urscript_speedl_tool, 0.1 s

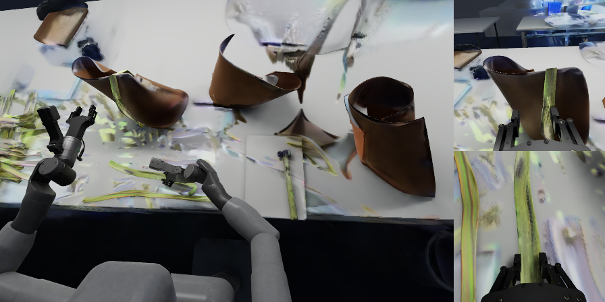R -431 1007 318, -76 63 19, 24 0 97, 25. L -596 652 466, -4 20 98, 100 0 4, 44. Camera 1021, -13 91 39, 99 15 0

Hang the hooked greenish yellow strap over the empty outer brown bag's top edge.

speedl(in_tool([0.054, 0.010, -0.085, -0.08, 0.10, 0.05]), a=5) # right
rq_move(255) # right
speedl(in_tool([0.000, 0.000, 0.000, 0.00, 0.00, 0.00]), a=5) # left
rq_move(97) # left
